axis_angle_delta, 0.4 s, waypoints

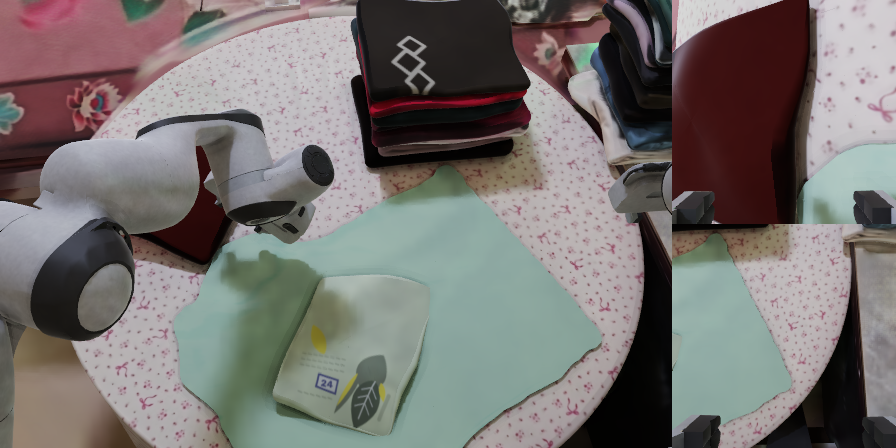R 337 -469 331, 4 1 -100, -4 -100 -1, 78. L 575 170 93, 27 52 -81, -37 -71 -59, 78. Camera -83 69 1060, 53 -7 -84, -13 -99 0

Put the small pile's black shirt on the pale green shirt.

left position: 0.9 -0.9 -0.4; rotation: 0.44 -0.09 -0.89 2.2; gripper: 7.8
